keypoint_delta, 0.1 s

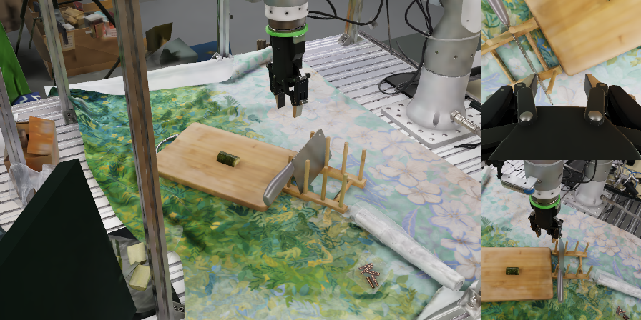R 113 667 1138, 7 100 -6, -54 9 84, 53. Camera 845, 0 58 81, 100 0 0

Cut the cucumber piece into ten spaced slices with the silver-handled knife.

R487505497511492503526500460
